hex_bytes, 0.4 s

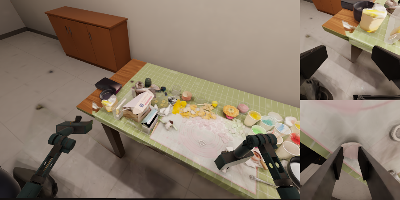R 394 793 262, 0 100 0, 96 0 26, 26. L -403 731 503, 0 65 76, 100 1 0, 80. Base. Camera 824, 0 73 69, 100 0 0

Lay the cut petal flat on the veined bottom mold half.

81980887F80080080084380080080080080080002E800800800
